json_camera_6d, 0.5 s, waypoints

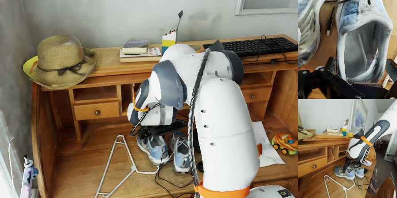R 22 191 1244, -7 74 66, -91 22 -35, 89. Camera 908, 0 -84 -54
{"arm": {"position": [0.022, 0.191, 1.244], "rotation": [0.407, 0.629, -0.663, -0.911, 0.223, -0.347], "gripper": 0.089}}

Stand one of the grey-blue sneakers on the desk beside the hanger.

{"arm": {"position": [0.022, 0.191, 1.243], "rotation": [0.407, 0.629, -0.663, -0.911, 0.224, -0.346], "gripper": 0.049}}
